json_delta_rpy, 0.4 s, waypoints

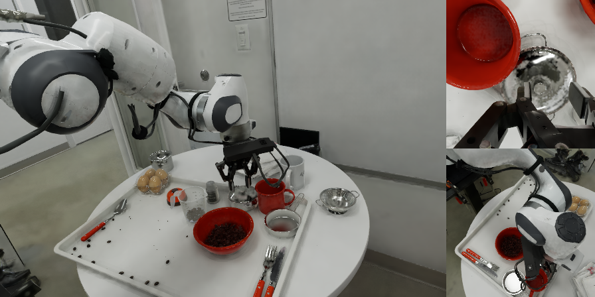R 746 -83 82, -3 2 -100, -76 65 3, 43. Camera 120 -516 576, 72 55 -43, 54 -83 -14

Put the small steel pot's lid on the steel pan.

{"arm": {"position": {"x": 5.7, "y": -1.4, "z": -20.3}, "rotation": {"roll": -0.8, "pitch": -1.2, "yaw": 0.3}, "grip": 0.51}}
